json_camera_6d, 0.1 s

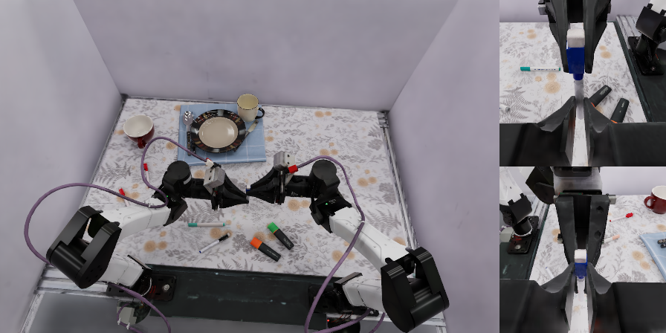R 2 62 785, -100 -7 4, 8 -84 54, 10. L -13 91 831, 100 8 -2, -8 83 -55, 8. Camera 943, 1 -53 -85
{"right": {"position": [0.002, 0.062, 0.785], "rotation": [0.005, -0.545, -0.839, 0.076, -0.836, 0.543], "gripper": 0.010}, "left": {"position": [-0.013, 0.091, 0.831], "rotation": [0.026, -0.546, -0.837, -0.081, 0.834, -0.547], "gripper": 0.008}}

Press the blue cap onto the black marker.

{"right": {"position": [0.004, 0.082, 0.810], "rotation": [-0.048, -0.632, -0.774, 0.078, -0.775, 0.628], "gripper": 0.000}, "left": {"position": [-0.011, 0.073, 0.811], "rotation": [-0.035, -0.460, -0.887, -0.072, 0.887, -0.457], "gripper": 0.000}}
